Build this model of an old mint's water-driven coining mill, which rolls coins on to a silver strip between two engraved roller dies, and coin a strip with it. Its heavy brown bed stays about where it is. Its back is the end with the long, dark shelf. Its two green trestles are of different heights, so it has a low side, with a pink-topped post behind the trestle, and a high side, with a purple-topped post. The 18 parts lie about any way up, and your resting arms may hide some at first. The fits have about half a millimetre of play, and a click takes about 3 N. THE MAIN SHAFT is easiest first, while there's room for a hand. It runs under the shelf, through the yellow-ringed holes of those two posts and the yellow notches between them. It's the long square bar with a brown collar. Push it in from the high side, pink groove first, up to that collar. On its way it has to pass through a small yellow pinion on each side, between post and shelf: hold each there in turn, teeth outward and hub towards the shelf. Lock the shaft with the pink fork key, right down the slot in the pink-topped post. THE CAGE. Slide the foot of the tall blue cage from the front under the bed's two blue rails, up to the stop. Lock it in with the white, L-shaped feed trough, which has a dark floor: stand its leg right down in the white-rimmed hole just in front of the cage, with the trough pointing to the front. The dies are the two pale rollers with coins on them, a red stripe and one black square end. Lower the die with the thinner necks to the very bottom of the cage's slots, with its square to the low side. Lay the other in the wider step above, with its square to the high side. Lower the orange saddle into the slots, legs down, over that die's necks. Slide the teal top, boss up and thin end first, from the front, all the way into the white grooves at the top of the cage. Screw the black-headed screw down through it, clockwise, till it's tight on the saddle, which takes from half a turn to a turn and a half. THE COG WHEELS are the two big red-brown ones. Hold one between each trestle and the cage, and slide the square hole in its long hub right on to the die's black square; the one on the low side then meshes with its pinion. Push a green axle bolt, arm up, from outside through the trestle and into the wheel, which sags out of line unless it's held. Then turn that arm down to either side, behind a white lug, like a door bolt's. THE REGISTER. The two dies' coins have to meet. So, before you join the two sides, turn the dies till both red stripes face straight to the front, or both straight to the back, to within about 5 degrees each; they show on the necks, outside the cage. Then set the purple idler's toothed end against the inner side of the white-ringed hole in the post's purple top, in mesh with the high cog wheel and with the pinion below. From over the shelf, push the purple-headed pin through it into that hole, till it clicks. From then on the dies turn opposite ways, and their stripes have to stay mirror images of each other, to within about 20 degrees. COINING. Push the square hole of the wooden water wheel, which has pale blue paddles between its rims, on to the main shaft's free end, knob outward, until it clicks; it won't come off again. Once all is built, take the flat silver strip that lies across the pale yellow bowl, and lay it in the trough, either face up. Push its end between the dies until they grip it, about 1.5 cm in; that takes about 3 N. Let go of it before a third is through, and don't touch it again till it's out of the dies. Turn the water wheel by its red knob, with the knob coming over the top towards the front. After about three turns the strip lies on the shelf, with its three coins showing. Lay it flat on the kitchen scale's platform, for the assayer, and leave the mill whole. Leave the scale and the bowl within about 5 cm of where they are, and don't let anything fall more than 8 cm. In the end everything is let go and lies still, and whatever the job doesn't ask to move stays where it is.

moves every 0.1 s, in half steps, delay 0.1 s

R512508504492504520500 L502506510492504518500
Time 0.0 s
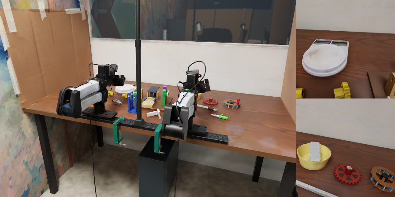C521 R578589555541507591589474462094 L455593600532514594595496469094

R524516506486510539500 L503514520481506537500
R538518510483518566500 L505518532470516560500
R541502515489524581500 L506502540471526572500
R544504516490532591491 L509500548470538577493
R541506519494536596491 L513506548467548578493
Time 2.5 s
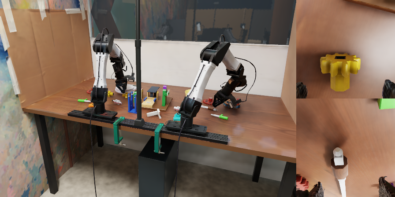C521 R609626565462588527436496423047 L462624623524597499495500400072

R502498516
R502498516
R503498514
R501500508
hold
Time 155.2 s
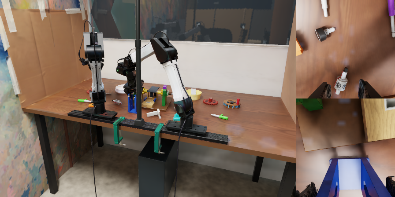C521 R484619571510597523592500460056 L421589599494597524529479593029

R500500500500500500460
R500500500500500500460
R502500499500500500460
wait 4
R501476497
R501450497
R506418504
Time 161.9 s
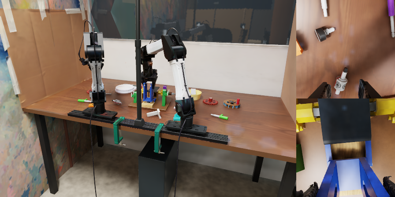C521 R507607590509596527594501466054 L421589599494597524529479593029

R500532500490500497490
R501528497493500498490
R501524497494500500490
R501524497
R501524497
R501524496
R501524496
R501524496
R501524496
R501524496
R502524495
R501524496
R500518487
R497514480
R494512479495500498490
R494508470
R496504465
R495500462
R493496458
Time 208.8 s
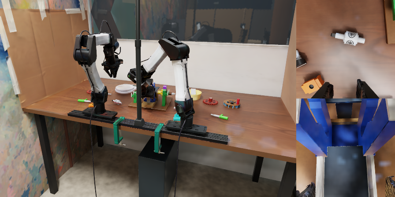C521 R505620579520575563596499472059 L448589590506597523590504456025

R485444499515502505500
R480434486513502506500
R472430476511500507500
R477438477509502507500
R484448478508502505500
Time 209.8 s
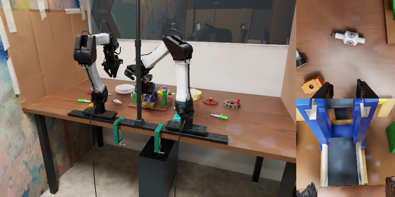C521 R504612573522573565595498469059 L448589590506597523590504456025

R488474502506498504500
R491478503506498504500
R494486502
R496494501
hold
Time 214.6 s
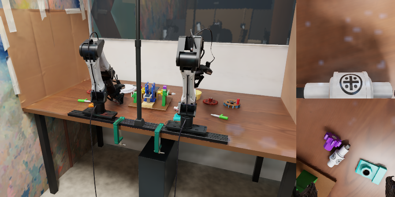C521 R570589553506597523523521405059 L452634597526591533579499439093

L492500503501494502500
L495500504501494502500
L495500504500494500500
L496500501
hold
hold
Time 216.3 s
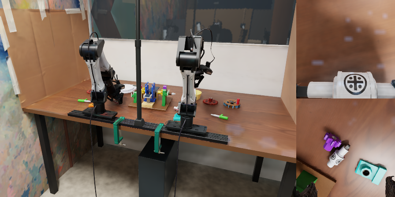C521 R570589553506597523523521405059 L451635597525591533581500441083

L500500500500500500460
L500500500500500500460
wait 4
L500472500
L500444500
L513404508505502502490
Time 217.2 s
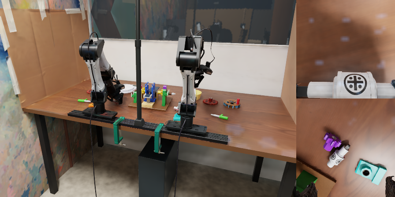C521 R570589553506597523523521405059 L451634595524592530581498441083

L530372525514502503490
L558366530522502507490
L576374522522500509490
L588388513522492509490
L590394512525484506490
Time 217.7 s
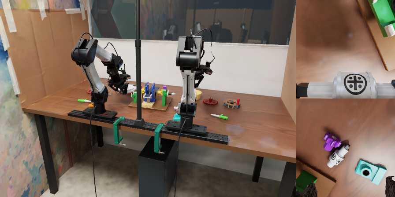C521 R570589553506597523523521405059 L462614593522592531576504435083

L588396515530474500490
L586398514532468495490
L586400514533460486490
L586400516537456478490
L583406517535454473490
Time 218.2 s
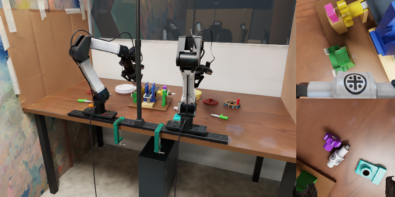C521 R570589553506597523523521405059 L485597592522585547579513440083

L579412518535452468490
L573426518534452464490
L562440518531456463490
L535454519522464473490
L519478518518472481490
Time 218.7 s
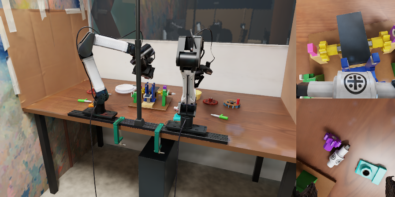C521 R570589553506597523523521405059 L502588591524572565591507459083

L516492515515478484490
L514506510513484489490
L502520506509486495490
L496516506506490500490
L493512505506492500490
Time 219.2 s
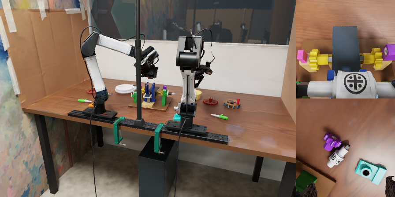C521 R570589553506597523523521405059 L506589593524566572595500469083

L494510506506494500490
L493514505505496502490
L493516505505496502490
L493516505505496502490
L492516503505496502490
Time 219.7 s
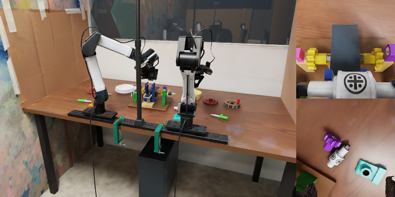C521 R570589553506597523523521405059 L507592593524564573595498470083

L492508503
L492502503
L493498505
L493498505
L493498505
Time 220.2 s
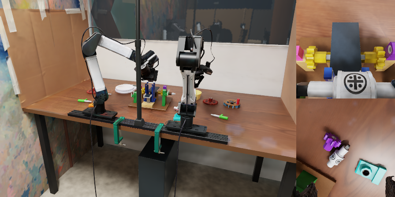C521 R570589553506597523523521405059 L507594593524564573596498471083

L494500502
L496500501
hold
hold
hold
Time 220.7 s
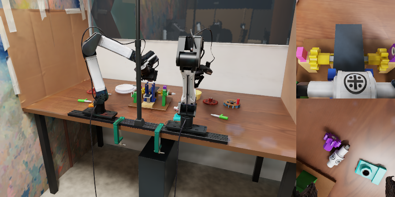C521 R570590553506597523523521405059 L506593594522563575596500472083

hold
L497512503496500501490
L493526505494498502490
L494534502492498503490
L496536499492500501490
L498538501493500498490
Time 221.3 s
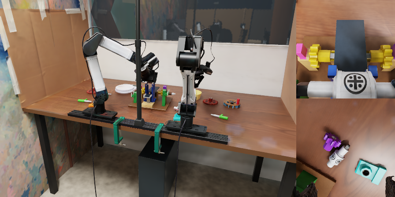C521 R570590553506597523523521405059 L506597593521564574596501472083

L498540501
L496534501
L494530502
L497526503
L497528503
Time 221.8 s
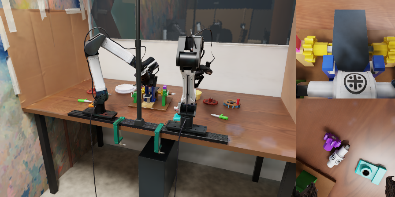C521 R570590553506597523523521405059 L506603593521564573596500472083

L497524503
L497520503
L497518503
L497520503
L499520504
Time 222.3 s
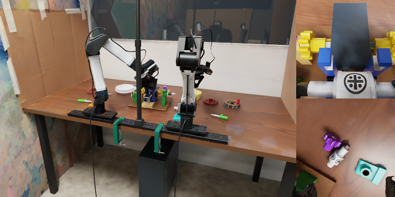C521 R570590553506597523523521405059 L506607593521564573596500472083

L501516504497498497490
L499510504
L497506503
L497504503
L498504505
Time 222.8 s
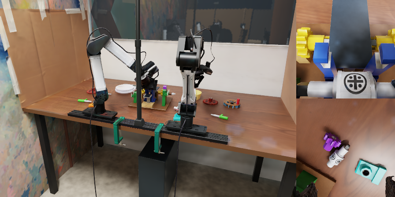C521 R570590553506597523523521405059 L506609593522564573596499472083

L497504503
L499504503
hold
hold
hold
hold
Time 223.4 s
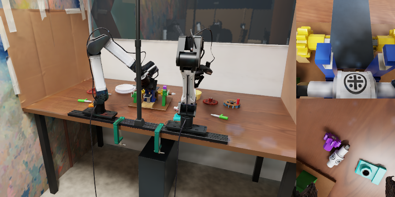C521 R570590553506597523523521405059 L506609594522565573596499473083

hold
L498506501501500502490
L496514499
L496516499
L496516499
L498512501
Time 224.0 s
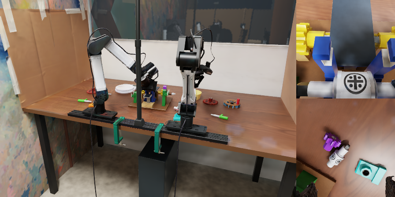C521 R570590553506597523523521405059 L505611594522565573596499473083

L498512501
L498514501
L497516499
L496520499
L497522499
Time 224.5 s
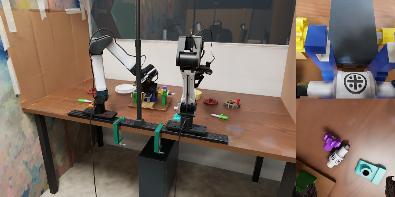C521 R570590553506597523523521405059 L505614594522565573596498473083

L497518499
L497516499
L498514501
L498516501
L496512499
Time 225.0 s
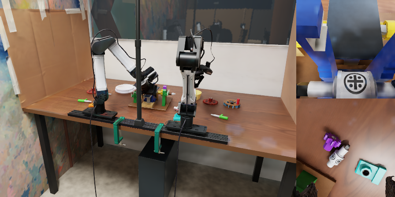C521 R570590553506597523523521405059 L505618594522565573596498473083

L498512501
L501512502
L501510502
L501504502
hold
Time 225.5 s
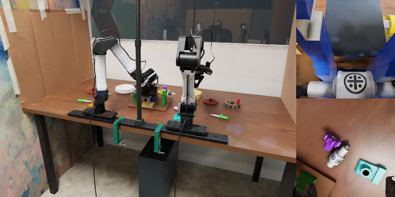C521 R570590553506597523523521405059 L506620594522565573596499473083

hold
hold
L500502500502502499514
L500502500502502499512
L500502500501502502510
hold
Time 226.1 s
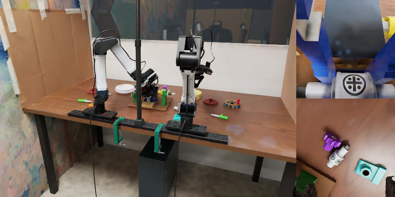C521 R570590553506597523523521405059 L506621594522565573596498473093

hold
hold
L500486487
L501474474501502497500
L503458463502502493500
L503444456504500488500
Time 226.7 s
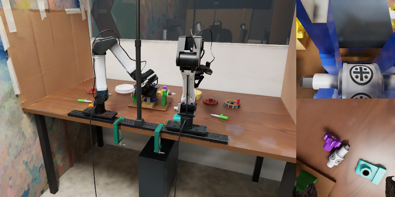C521 R570590553506597523523521405059 L504621592520567572596502471093

L505446466504498488500
L507454478505494485500
L508462487506494487500
L510462488505494485500
L511460490505496485500
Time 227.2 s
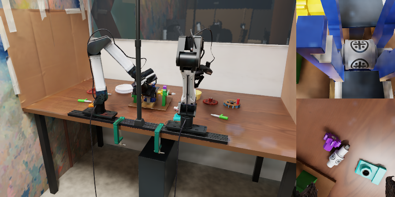C521 R570590553506597523523521405059 L501618585519568571595504470093

L515462495505496485500
L516466498503496486500
L518468498504498488500
L521468499503498486500
L521468499505498485500
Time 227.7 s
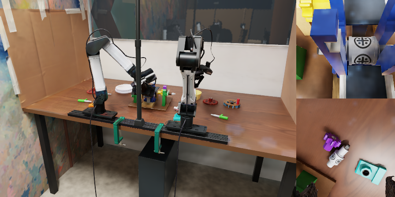C521 R570590553506597523523521405059 L500617584518568571596504471093

L521468499505498485500
L517472500504498488500
L511482502504498492500
L504492501
hold
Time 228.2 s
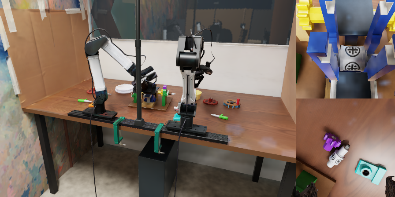C521 R570590553506597523523521405059 L503613584522565573596499472093

hold
hold
hold
R485516505498482494500 L476478494491504503500
R472532510498462488500 L451454488484506508500
R454556519494436479513 L425434487475502507500
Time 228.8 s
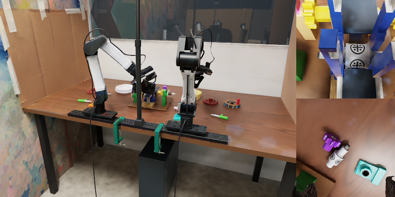C521 R569591553506597522526520405059 L499611583520567572596502472093

R440568524492416473513 L411428496470494505500
R437574525491408469522 L397444503465482502500
R440580524490406465516 L395454508463474498500
R455590523490420467514 L390466512464462494500
R468598522492434471507 L387472515465452491500
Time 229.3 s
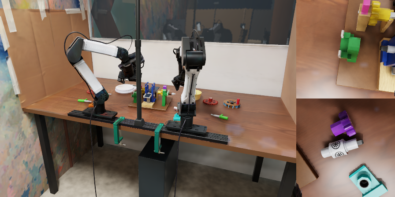C521 R556607560509597524572511431088 L475596585506579560599502488093

R489588517493460479500 L386478520466440487500
R502576512493478486500 L387482522466432483500
R506542506497488491500 L391488522470426477500
R503518501498492494500 L397492522472424474500
R501502502501494496500 L401498521474424469500
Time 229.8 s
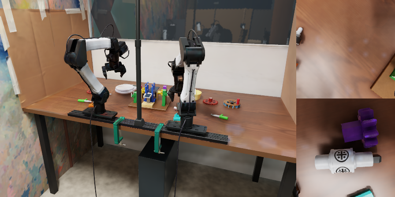C521 R554622563513597522585501447093 L447589591486589544591495540093

R499500504 L404502524476422464500
L418506519483430459500
L430506517489438457500
L455508510494454460500
L471510508497466463500
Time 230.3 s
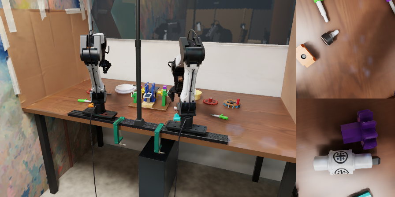C521 R554622563514596523586500448093 L424588595485595526555487583093

L495510504499482473500
L506508504500492481500
L512506504497498486500
L508506504498498488500
L505506502497498491500
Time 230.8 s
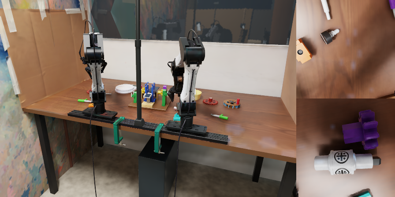C521 R554622563514596523586500449093 L421588596491596525544481588093

L504508501497498491500
L504506501497500492500
L504504501
hold
hold
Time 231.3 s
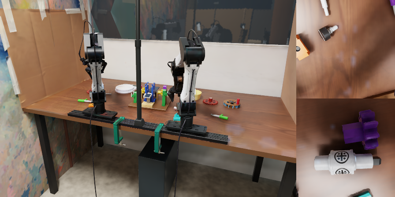C521 R554622563514596523586500449093 L422589596495597524542480588093

hold
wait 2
R501522502
R503540503496500501500
R503546497494498500500
R506540498
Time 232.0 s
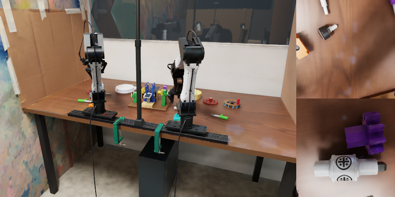C521 R554626564514596523586500450093 L422589596496597524542480588093

R505530502
R505526502
R507522502
R507518502
R506514504
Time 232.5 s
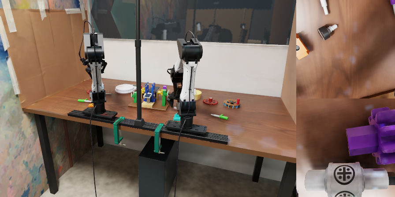C521 R554633565514596523587499451093 L422589596496597524542480588093

R506514506
R505514509501502504500
R505510507
R504506501
R504502499
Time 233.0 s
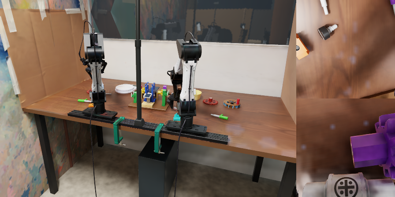C521 R554635566514596524587499451093 L422589596496597524542480588093

R504500499
hold
hold
hold
hold
hold
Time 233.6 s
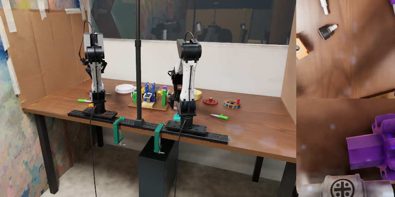C521 R555636566514596523587500451093 L422589596496597524542480588093

hold
hold
R500500500500500500487
R501500502500500500487
R501500502500500500493
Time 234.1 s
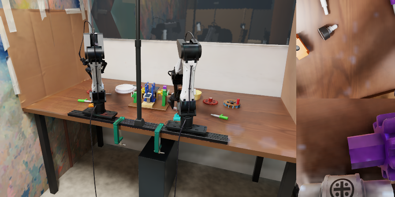C521 R555636566513596523587500451086 L422589596496597524543480588093

hold
hold
hold
R501500502500500500460
hold
hold
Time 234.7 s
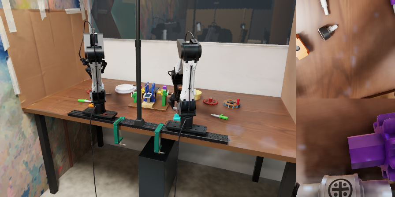C521 R555636566513596523587500451084 L422589596496597524543480588093

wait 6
R500470500
R500442500
R494396513508498499490
R484360538521496499490
R476340551530494500490
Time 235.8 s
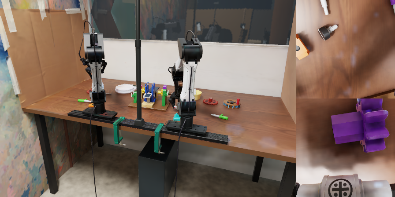C521 R555629562513598516587496451084 L422589596496597524543480588093

R472342546528494501490
R464346541526492501490
R461346540528492501490
R453346540528492501490
R451348541527494503490
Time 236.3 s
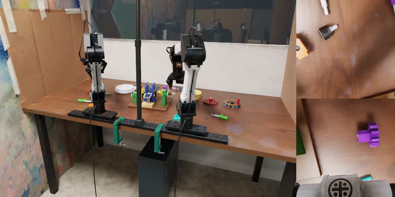C521 R550600568511596526590502456084 L422589596496597524543480588093

R442362544524494502490
R434380547520494501490
R424434549510494498490
R424472549504494499490
R443494536
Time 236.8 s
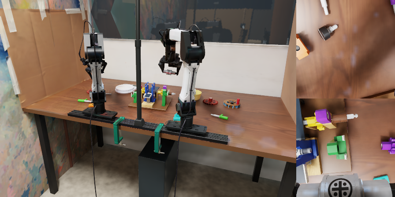C521 R536579577506593535593507465084 L422589596496597524543480588093

R446504532499500496490
R443508536501500496490
R432516542500500494490
R451510530
R448496534503502497490
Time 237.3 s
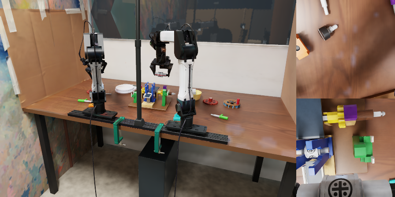C521 R524585583507595529595502468084 L422589596496597524543480588093

R440482539508502497490
R429482545508500497490
R441504532505502496490
R459514523505504496490
R470514517508504497490
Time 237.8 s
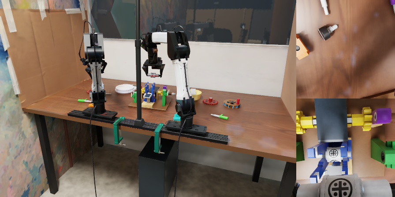C521 R514588590509596526595500470084 L422589596496597524543480588093

R475504518510504498490
R481504513510504498490
R486508509508504499490
R489512506508502497490
R493520498
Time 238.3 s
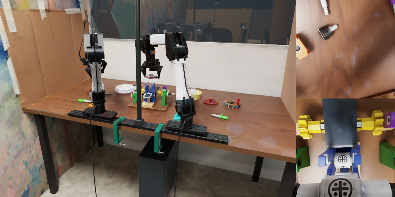C521 R511591593508595529595501469084 L422589596496597524543480588093

R494520496
R494520496
R495514498
R494508496
R495502498
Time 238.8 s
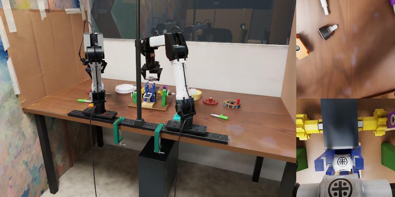C521 R511594593508595529595501469084 L422589596496597524543480588093

R494502496
R494502496
R495502498
R495500498
hold
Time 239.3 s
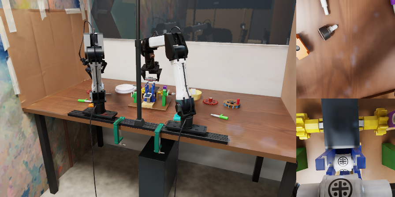C521 R510595592509595530595500469084 L422589596496597524543480588093

hold
hold
hold
hold
hold
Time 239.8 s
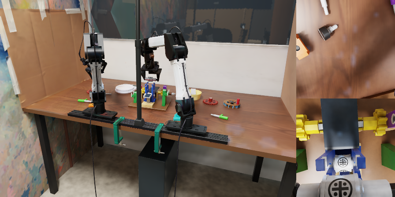C521 R510595592511595530595500468084 L422589596496597524543480588093

R499506498
R499512496
R501516496
R499512496
R499514498
R499516498
